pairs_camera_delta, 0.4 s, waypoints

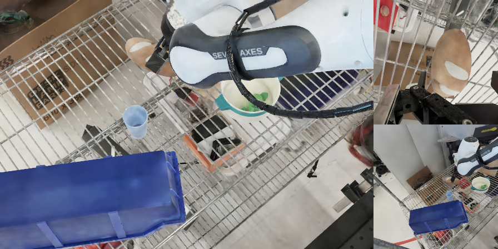R -52 -154 961, -33 25 91, -49 78 -39, 85. Camera 864, 0 -44 -90

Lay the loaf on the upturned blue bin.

position x=-25 y=+7 z=+57 rotation rx=+0.8 ry=-1.1 rz=-1.0
